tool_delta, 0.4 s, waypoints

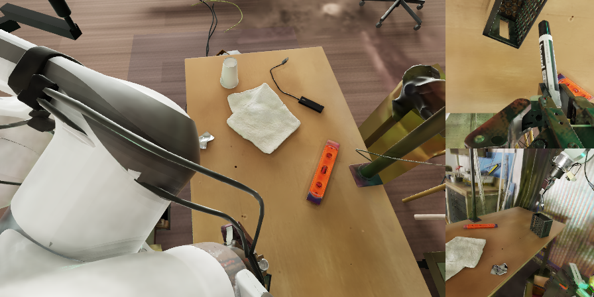R 53 424 13, 38 91 16, -23 -8 97, 17. Camera 724, 0 88 47, 100 0 0

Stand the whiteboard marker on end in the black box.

R514460523501486483483
